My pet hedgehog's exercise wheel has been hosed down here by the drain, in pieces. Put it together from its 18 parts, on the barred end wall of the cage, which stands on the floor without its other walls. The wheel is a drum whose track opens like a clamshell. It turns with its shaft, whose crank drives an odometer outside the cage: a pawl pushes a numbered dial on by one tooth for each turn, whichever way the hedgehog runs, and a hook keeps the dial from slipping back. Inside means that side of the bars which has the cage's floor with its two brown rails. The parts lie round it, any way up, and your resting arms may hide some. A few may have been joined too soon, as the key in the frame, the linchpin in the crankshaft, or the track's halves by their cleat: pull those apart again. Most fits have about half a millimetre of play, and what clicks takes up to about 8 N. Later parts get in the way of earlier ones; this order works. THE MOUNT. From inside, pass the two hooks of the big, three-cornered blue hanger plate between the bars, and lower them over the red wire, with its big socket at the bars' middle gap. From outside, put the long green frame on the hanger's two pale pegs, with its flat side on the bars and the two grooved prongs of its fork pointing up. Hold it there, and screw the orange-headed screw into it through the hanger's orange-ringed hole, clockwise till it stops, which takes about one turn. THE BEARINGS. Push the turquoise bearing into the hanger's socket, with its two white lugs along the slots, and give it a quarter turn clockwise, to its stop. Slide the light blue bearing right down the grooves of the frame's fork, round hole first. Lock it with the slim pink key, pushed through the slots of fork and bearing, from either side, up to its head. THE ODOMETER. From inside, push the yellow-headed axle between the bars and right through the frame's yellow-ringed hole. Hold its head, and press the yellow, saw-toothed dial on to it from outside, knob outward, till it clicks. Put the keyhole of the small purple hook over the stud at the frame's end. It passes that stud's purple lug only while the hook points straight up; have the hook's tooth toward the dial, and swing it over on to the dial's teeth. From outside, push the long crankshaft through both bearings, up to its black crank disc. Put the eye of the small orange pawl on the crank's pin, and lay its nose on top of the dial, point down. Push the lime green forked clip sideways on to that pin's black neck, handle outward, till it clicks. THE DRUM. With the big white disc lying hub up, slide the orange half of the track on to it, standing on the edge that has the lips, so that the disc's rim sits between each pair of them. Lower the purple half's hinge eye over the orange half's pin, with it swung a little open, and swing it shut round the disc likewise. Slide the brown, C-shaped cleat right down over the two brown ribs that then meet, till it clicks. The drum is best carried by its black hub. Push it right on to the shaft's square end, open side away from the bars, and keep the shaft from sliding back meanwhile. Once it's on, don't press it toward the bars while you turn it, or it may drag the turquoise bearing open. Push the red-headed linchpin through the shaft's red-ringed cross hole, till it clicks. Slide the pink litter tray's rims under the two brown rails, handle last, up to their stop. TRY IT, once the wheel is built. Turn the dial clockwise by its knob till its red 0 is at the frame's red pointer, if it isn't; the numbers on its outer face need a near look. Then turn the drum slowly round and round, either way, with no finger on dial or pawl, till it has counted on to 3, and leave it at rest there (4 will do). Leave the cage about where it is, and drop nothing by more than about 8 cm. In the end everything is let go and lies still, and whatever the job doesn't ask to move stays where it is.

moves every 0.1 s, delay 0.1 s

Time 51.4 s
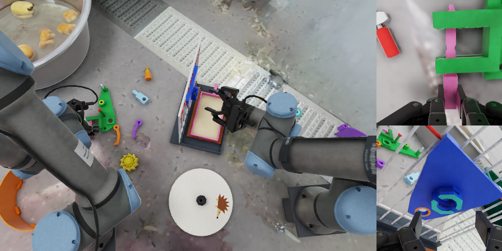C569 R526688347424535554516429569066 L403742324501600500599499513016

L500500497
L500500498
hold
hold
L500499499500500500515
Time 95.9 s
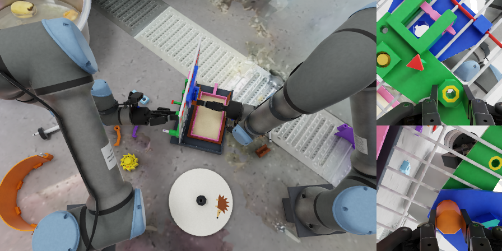C569 R518709353402500522492408461031 L500701335598481496484430430031

R500499501479501505490
R500499501478501506490
R500499501478501505490
R500499501478500505490
R500499501478500505490
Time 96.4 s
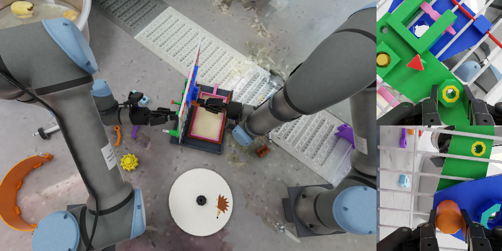C569 R518709353403500522498400494031 L500701335598481496484430430031

R500499501478500506490
R501499501478500505490
R501499502478501505490
R501500502478501505490
R500500502478501505490
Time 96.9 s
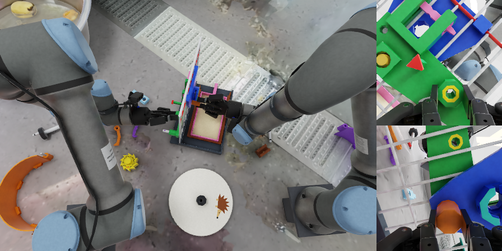C569 R518709353403500522506404528031 L500701335598481496484430430031

R500499501479500505490
R500500501478500505490
R501499501478500506490
R501500501478501505490
R501500501479501505490
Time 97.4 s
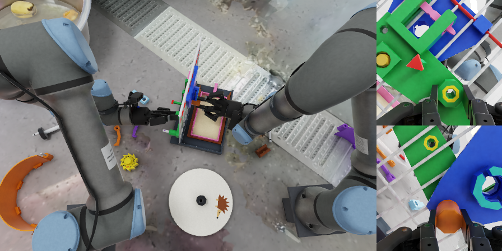C569 R517708353402500522513420558031 L500701335598481496484430430031

R501500501478501505490
R500500501478500505490
R500500501478500505490
R500500501478500505490
R501499500478501505490
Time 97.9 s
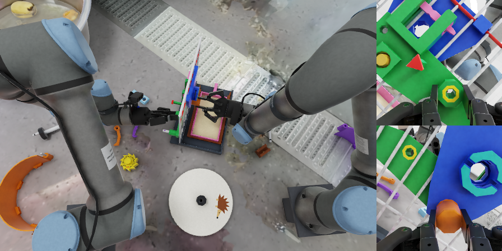C569 R517709354402501522518445581031 L500701335598481496484430430031

R501499500478500505490
R501499501478500505490
R500500501478500505490
R500500501478501505490
R500500501478501505490
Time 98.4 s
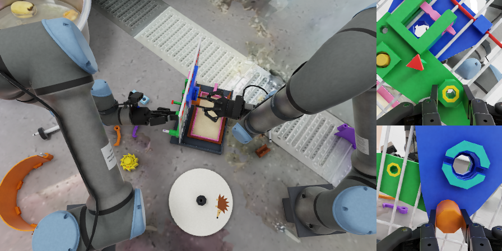C569 R517709354402501522521477595031 L500701335598481496484430430031

R500499501478501505490
R500499501478500505490
R500499501478500506490
R500499501479500506490
R500499501479501506490
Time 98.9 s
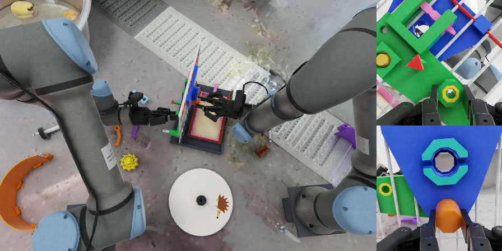C569 R517709354402501522522512597031 L500701335598481496484430430031

R500499501479500505490
R500499501478500505490
R500499501480500505490
R500499501482501504490
R500498501486501504490 L502500499
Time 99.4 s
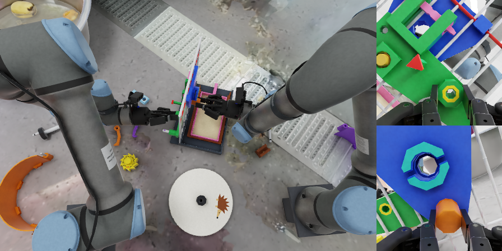C569 R517709354402501522520543588031 L500701335598481496484430430031

R500499501488500503490
R500499501490500503490
R500499501490500503490
R500499501489500503490
R500499501489500502490
